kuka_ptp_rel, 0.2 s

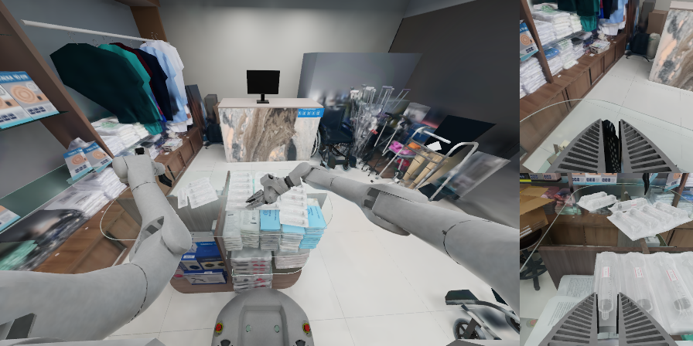R joints 3 -25 -72 -54 28 1 59, 553 82 22, -4 79 -62, 100 5 0, 25. L joints 20 -3 -36 -95 41 60 -30, 694 576 143, 74 35 -58, 43 -90 0, 20. Base. Camera 56 24 632, 78 0 -62, 0 -100 1

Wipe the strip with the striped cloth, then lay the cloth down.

R: GRIP(19.8)
L: PTP_REL {A1 -0.86, A2 0.10, A3 -0.98, A4 3.10, A5 -0.87, A6 -2.37, A7 1.38}
L: GRIP(14.7)
